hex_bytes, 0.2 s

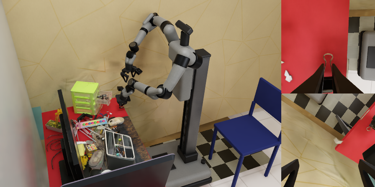R -85 1099 1808, 1 100 -1, -58 0 -82, 89. L -151 1255 1681, -26 93 26, 93 16 34, 12. Camera 1289, 0 56 83, 100 0 0

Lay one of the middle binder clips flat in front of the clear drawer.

8008008008008008000147FE80582F7FA7FB807F14
